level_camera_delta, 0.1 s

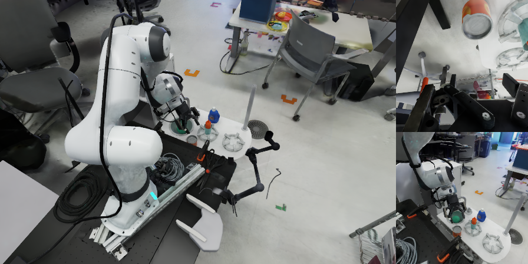R -27 988 803, 47 77 -42, 64 3 77, 80. Camera 1154, 0 78 62, 100 0 0

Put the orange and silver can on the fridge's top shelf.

R497536510499510495499
